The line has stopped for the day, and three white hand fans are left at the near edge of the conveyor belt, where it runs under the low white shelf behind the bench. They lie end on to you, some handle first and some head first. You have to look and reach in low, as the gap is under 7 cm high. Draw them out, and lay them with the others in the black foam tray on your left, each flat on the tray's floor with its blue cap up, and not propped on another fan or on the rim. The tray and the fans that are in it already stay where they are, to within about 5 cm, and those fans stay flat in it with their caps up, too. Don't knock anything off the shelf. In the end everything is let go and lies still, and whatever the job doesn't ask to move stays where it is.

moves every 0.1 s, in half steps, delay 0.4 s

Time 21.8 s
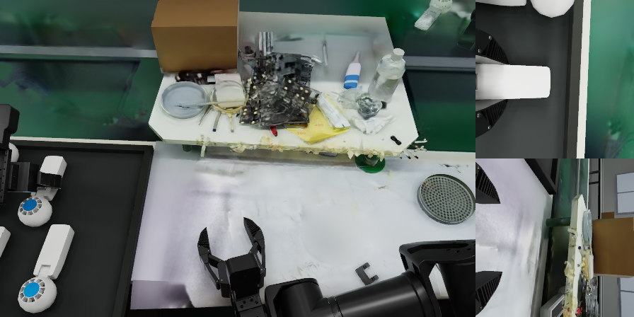C557 R493682324473524593596500528077e590647281 L395682346500591542600500499041e424596250

hold
hold
hold
hold
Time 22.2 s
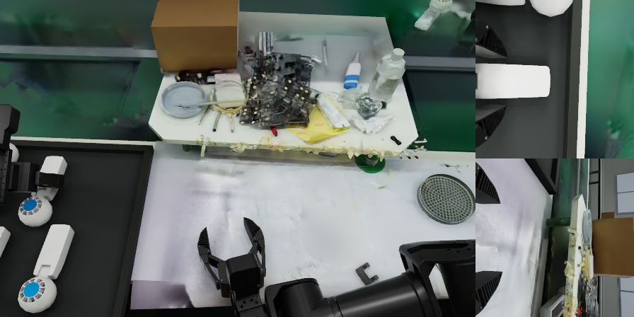C557 R493682324473524593596500528077e590647281 L395683346500591542600500498057e423596250

hold
L500470500
L500440500
L498414506
L500412506
L498412506
L499414504
L501446504
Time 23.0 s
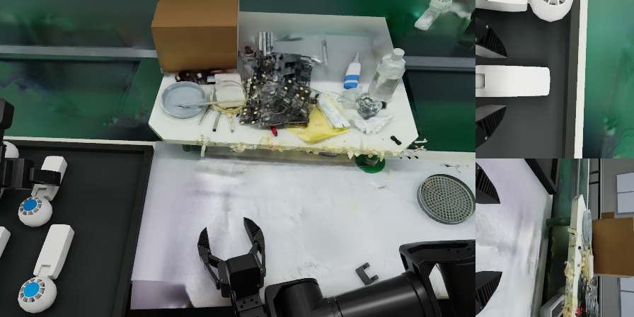C557 R493682324473524593596500528077e590647281 L395676345501591541600500498058e422592249

L501478504
hold
hold
hold
